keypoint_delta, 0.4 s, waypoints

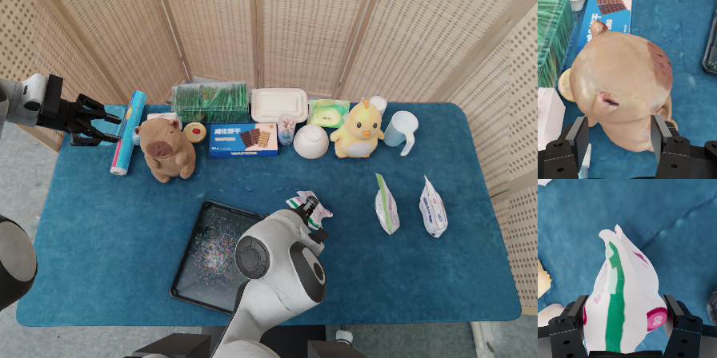R 97 763 191, 39 81 44, -54 58 -61, 52. L -407 665 390, 70 71 8, 12 0 -99, 45. Camera 869, 0 94 35, 100 0 0

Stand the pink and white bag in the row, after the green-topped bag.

R527509517523496485508502492 L500500500500501505501500496
